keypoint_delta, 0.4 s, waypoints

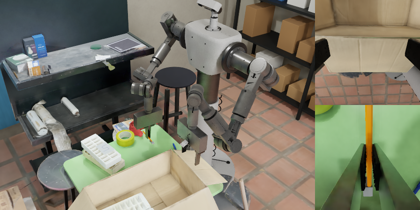R -56 1266 1529, -2 100 -1, 86 3 50, 6. L 155 1090 1168, 1 100 0, -53 0 85, 94. Camera 1341, 0 56 83, 100 0 0

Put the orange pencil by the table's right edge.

R386506462467491476455499472 L500500500500501500500501500
